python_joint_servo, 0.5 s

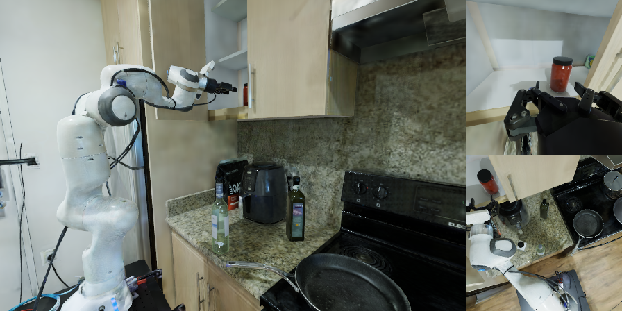R joints 38 -6 -17 -89 -61 145 -122, 676 171 735, 97 -16 -16, -16 -99 0, 88. Camera -39 -740 550, 61 78 -14, 79 -62 -2
arm.servo_j([0.668, -0.111, -0.297, -1.547, -1.058, 2.527, -2.123])
arm.gripper.move(0.088)

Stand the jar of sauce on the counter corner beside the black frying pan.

arm.servo_j([0.661, -0.016, -0.293, -1.431, -1.128, 2.393, -2.034])
